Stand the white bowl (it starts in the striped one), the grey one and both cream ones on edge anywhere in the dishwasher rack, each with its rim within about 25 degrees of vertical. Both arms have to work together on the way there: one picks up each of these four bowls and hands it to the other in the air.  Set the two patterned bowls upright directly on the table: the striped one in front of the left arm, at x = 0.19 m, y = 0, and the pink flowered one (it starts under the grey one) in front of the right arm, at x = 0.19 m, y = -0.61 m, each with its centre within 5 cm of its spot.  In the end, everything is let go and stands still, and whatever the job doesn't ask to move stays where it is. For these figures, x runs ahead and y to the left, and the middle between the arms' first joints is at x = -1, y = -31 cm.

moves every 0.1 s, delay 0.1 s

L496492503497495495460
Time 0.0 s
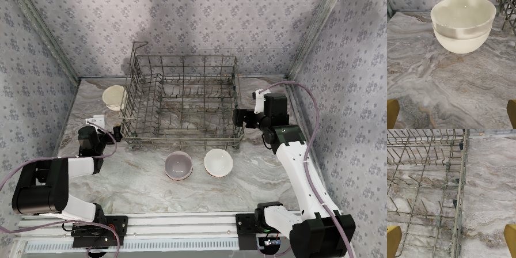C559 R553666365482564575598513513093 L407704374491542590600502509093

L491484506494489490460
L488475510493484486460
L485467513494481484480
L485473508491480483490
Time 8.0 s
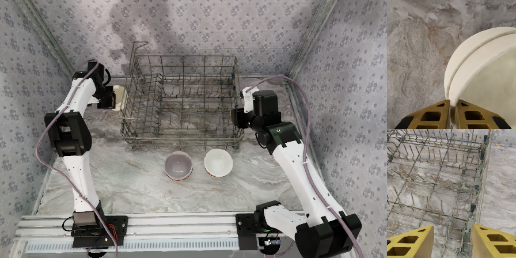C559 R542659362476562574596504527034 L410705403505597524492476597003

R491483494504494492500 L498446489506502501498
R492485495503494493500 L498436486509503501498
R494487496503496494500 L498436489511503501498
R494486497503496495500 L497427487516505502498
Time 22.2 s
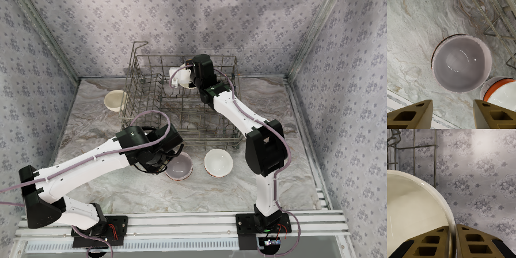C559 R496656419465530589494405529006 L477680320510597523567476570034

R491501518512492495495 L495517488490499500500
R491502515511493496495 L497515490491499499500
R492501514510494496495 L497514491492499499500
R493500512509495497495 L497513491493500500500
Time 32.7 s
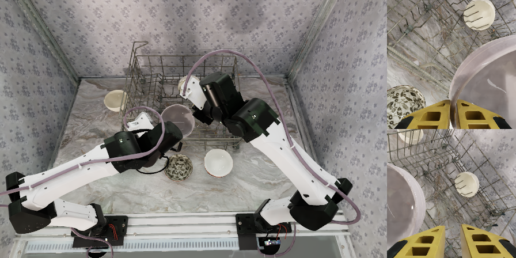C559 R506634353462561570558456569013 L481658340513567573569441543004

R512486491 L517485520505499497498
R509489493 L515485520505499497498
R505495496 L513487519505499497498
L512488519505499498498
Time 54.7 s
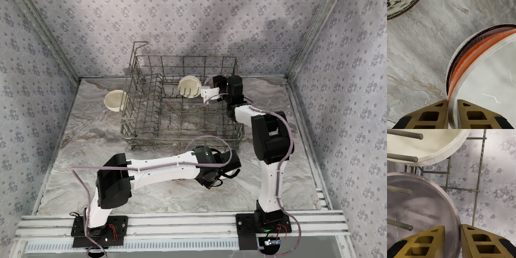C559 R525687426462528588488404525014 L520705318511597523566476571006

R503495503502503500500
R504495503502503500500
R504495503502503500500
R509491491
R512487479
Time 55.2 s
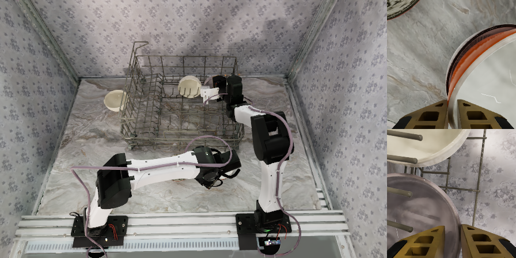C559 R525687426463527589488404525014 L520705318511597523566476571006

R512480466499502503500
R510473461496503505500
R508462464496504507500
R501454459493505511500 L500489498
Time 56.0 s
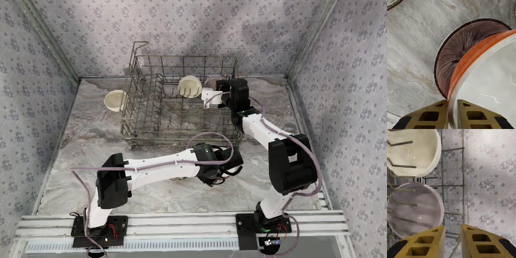C559 R524668400463535586506408539013 L522695319516596524565471571006

R494469454478509516500 L462447491506500503495
R494463456479510517500 L452452490509500504495
R494458455481510517500 L450458490511501505495
R493457453481510517500 L448466494513501507495
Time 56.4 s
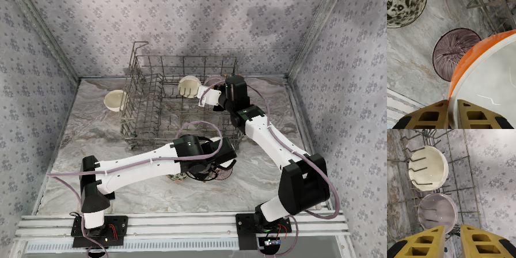C559 R519660388463547580523421556013 L513674317522592533562461568006

R493459452480510517500 L450470500515500508495
R494460450480510517500 L452474512518500507495
R495460448480510517500 L454475520521501507495
R497462450481509515500 L463483529521501507495
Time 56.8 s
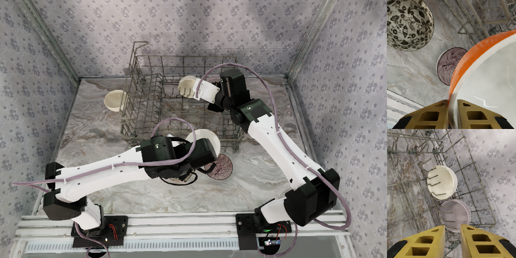C559 R514648375460555574539437568013 L499662317521585548562450561006

R498464452483509513500 L474488535520501506495
R500468456485508512500 L483494539518501505496
R500470457486508510500 L490497543518501504496
R501470459488507509500 L495496543518502503496
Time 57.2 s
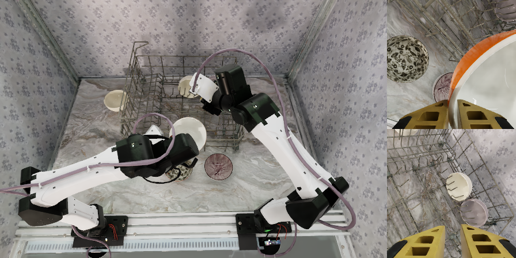C559 R510638363458561567550454573013 L490658326518577561564444553006

R500470462490507508500 L498495541517502501495
R502480471492506506500 L501494534515502501496
R505491482494505503500 L502493530513502500496
R507499492495504500500 L503493527512502500496
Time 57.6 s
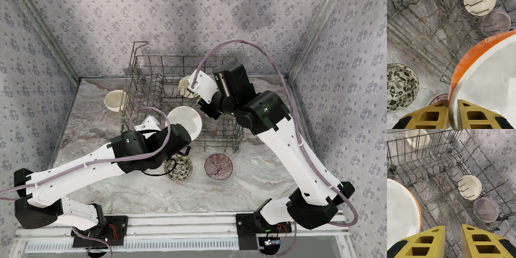C559 R508630353455562564557464574013 L487657336518570569565438545006

R507498496498502500500 L502494526511502500496
R504495498 L502495523510501500496
R503494499 L503495520509501500496
R503494499 L503496518508501500496
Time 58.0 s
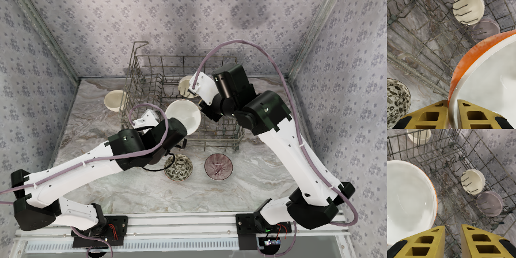C559 R509631352457564563558466574013 L486655341519565574565436540006

R503494500 L502496517507501499496
R502494500 L502496517507500499496
R502495500 L502496517507500499496
R501498500 L504497514506500499496
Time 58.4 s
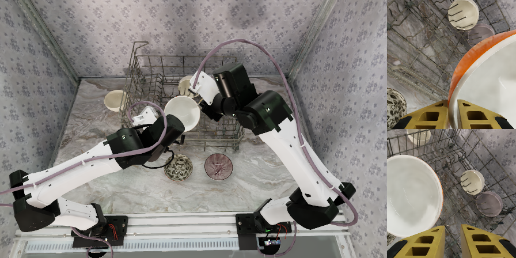C559 R510629352456563564558465574013 L485654344519562576565434537006

L504498511505500499496
L504499509504500499496
L503499508504500499496
L503500508503500500496
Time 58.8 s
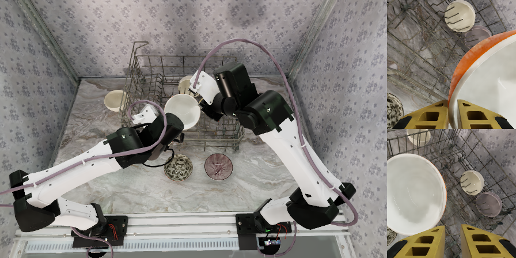C559 R510629352456563564558465574013 L486654345520561577565433536006

L503500508503500500496
L503499507
L503500505
L503502502
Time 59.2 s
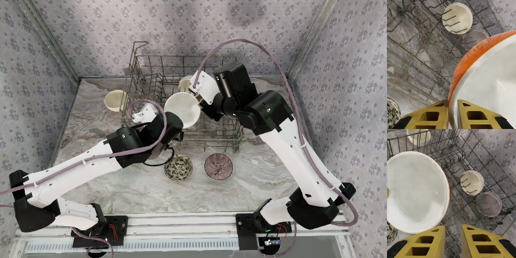C559 R510629352456563564558465574013 L486653346520559578565432534006

L502503501
L501503501
L501503500
L501503500
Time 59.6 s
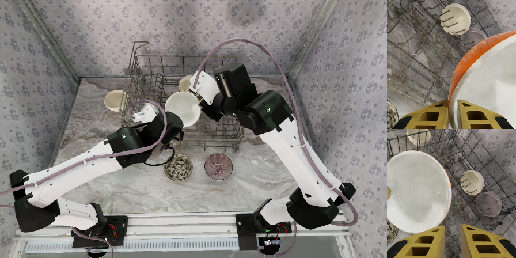C559 R510629352456563564558465574013 L486653347520558579565432534006

L501503500
L501503500
L501503500
L501503500
L501503500
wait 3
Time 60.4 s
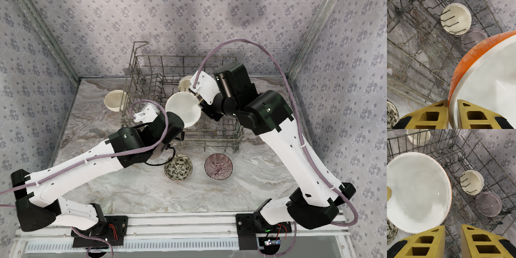C559 R510630352456564564558465574013 L486654347520558579565432534006

hold
hold
R492507509500499501520
R486514516501498502520
R482517522501497504510
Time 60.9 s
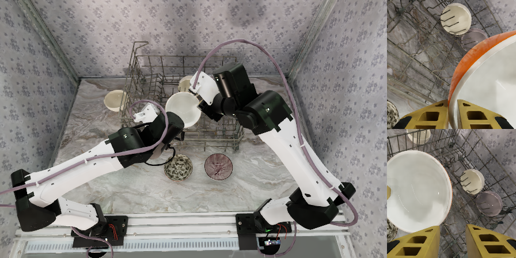C559 R510632353457565563558465574033 L486654347520558579565432534006

R482510519502497504500
R481505518503496505500
R479505518502496505500
R479511518501496504500
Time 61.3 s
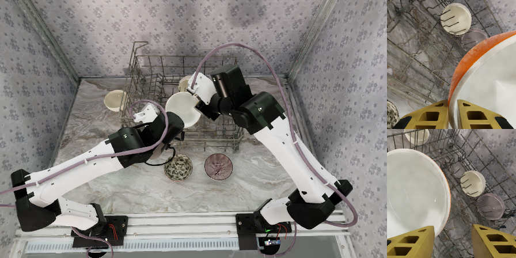C559 R507635357455562564558465574033 L486654347520558579565432534006

R480512518500497503500
R482511516500497502500
R483510515500497502500
R484510514500497502500
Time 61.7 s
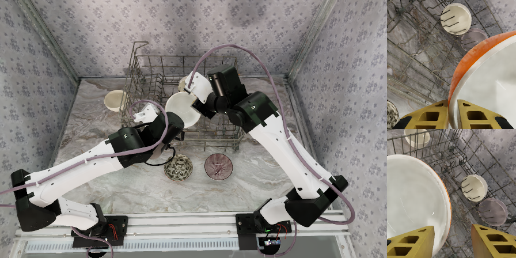C559 R505637360454561564557466574033 L486654347520558579565432534006

R484511513499497502500
R484511513499498502500
R485510512
R487509510
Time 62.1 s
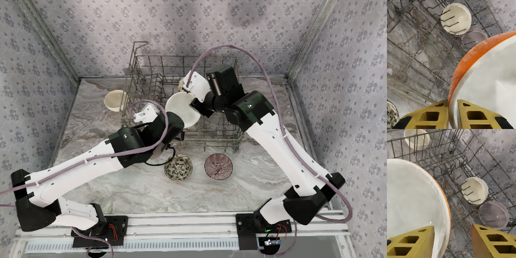C559 R503638362453561564557466575033 L486654347520558579565432534006

R489507508
R489507507
R489507507
R489507507
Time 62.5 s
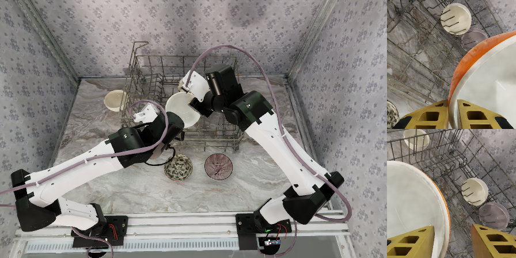C559 R503639362453561564557466575033 L486654347520558579565432534006

R491506505
R494503503
R497499500
R498499500
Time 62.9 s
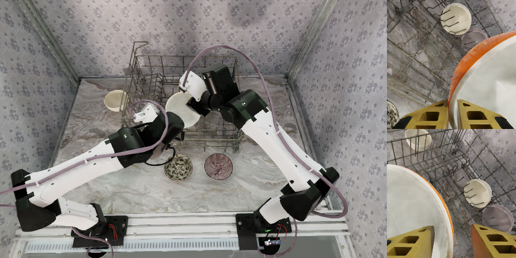C559 R501640364452561563556467576033 L486654347520558579565432534006

hold
hold
hold
hold
R501500500500500500466
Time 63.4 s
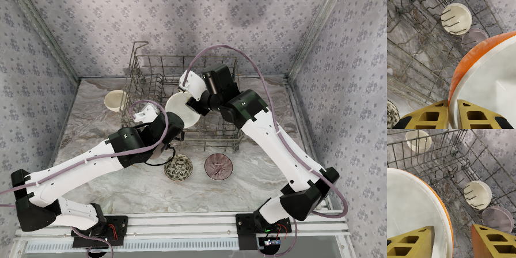C559 R501640364451561563556467576033 L486654347520559579565432534006

R501501499500500500466
R501501500500500500488
R503499501501501499494
R503499501501501499493
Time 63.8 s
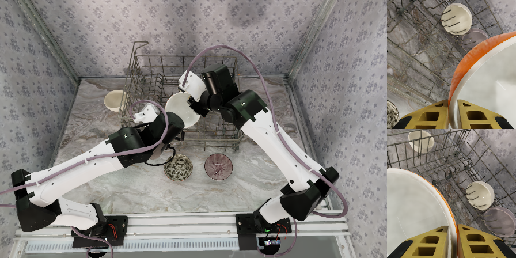C559 R500641363450561562556468577007 L486654347519559579565432534006

R503499501501501499493
R502499501
R502499501
R502499501
R502499501
R502499501
R502499501
R502499500
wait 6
L500499500500500500530
L500499500500500500530
L500499500500500500520
R497495498
R496495497500498503493
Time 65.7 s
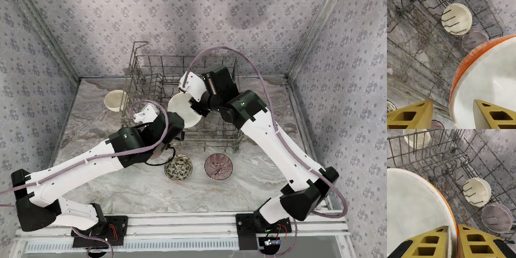C559 R501642364453562563556466575007 L486654347519559579565432534034

R496495497500498503493
R496495498 L495490489
R497495498 L490481478499499499500
R497495498 L486480475
R497495498 L472479485497495499500
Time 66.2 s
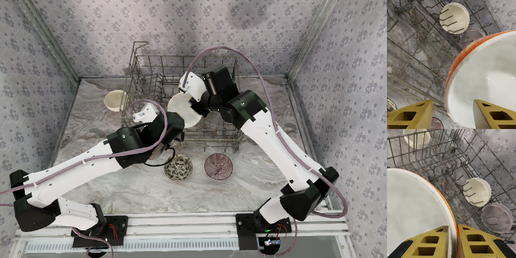C559 R501642364453562563556466575007 L487649343522558579565431533034

R497495498 L459483498494492499500
R498495499 L452485507492490499500
R499495499 L461493505492492499500
R498497506503499498493 L465497504490494498500
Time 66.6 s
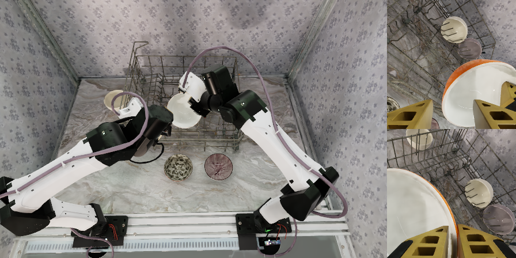C559 R501642364452562562555467576007 L475641346516558580559429539034

R497499513506498495493 L467500505488495497500
R496501520508497492493 L461497512487493496500
R496502520508498493493 L471499506489496496500
R495505525509498491493 L475502505488497497500
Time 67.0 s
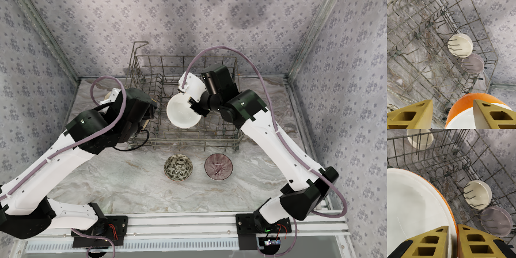C559 R500642365452562562551463577007 L464636351512561578551429549034

R496506528510498490493 L475506507486497497500
R496507532512498488493 L468503514485495496500
R497504529511500490493 L477508510487497498500
R497502528512500490493 L480513509485499498500
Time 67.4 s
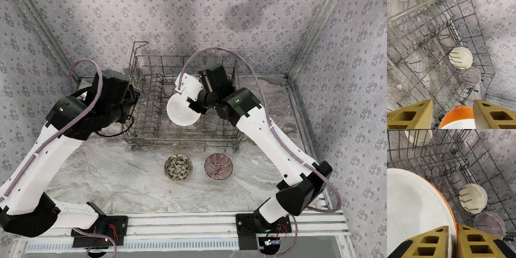C559 R499644369454562564544454577007 L453632357508565575541429557034

R497501528513499490493 L479515510484499497500
R496501530514498489493 L472512517483496495500
R497503527511499490493 L479513511486497496500
R498504527511500489493 L483518509485498495500
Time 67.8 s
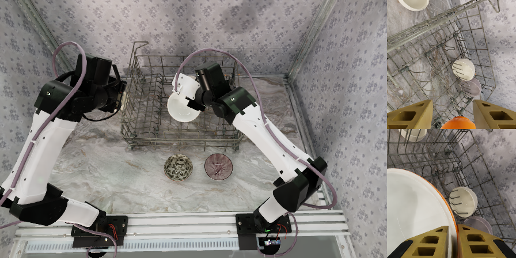C559 R498645373455559567537444574007 L443631364505571570533432566034

R498504528512500489493 L482523511484498494500
R498503530514499488493 L475523518483495493500
R498502526512500490493 L481522513485497494500
R499504526512500489493 L486527511485497493500
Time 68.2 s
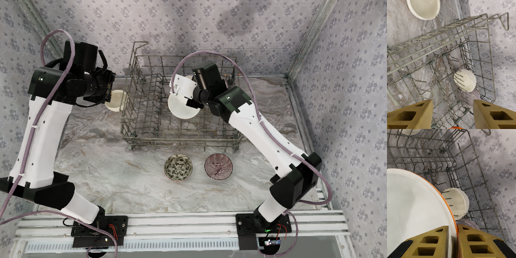C559 R497645377458557570530435570007 L434634370503577564523437574034

R499506527512500488493 L487531511484497492500
R498509529512499487493 L481534517484494491500
R499510526510500489493 L486530513486495493500
R500510526510500489493 L490535511485495492500
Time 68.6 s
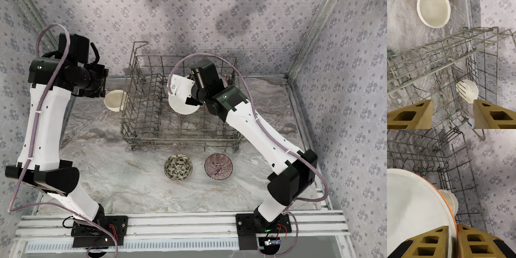C559 R496646381459554573521427565007 L426640377502582557515443581034

R500510526511500488493 L492536510485494490500
R499511528512500487493 L487541515485491489500
R500514525510501488493 L490537510486492490500
R500516525509501488493 L494539510486492490500
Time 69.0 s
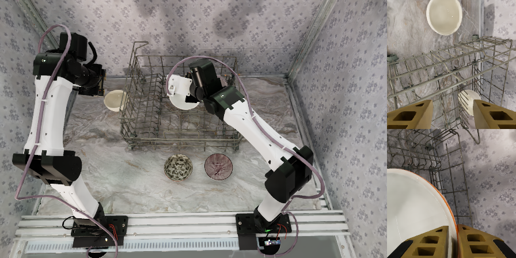C559 R495645385460550577513420559007 L421649382503587549507451587034

R500516526510501487493 L496540510487491489500
R500517528511500486493 L494546513486489488500
R501518525509501488493 L495541511488491490500
R502518525509501487493 L496544513488491490500
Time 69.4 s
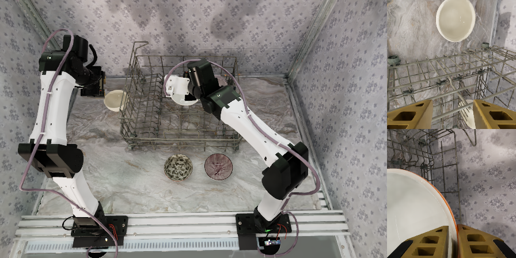C559 R494646390462547580505415552007 L418657386504590542497458591034

R501518526510501487493 L496547514488491490500
R500518528511500486493 L494554516486489489500
R500518524509501488493 L495547512487491490500
R501519525509501487493 L495547511488491490500
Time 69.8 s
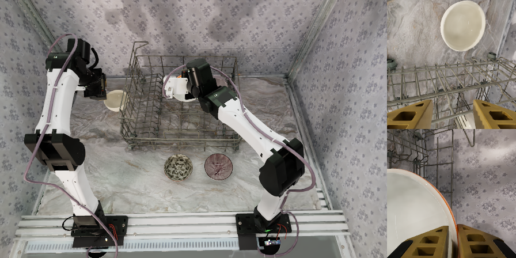C559 R493648394463543582495411545007 L415668391505593535488466593034

R501519526510501487493 L496545512489491490500
R500520528511501487493 L495546514490490490500
R501520526509501488493 L496542511490491491500
R502523522508502489493 L499537509492492491500
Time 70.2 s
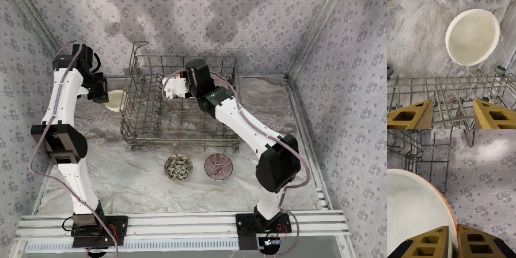C559 R492650399463540584486408537007 L412680395507596529480473594034

R502524519507502491493 L501530507493494492500
R503524517506502492493 L502528507494494492500
R503524516505503493493 L502529505494495493500
R503522515504503494493 L502528503494495493500
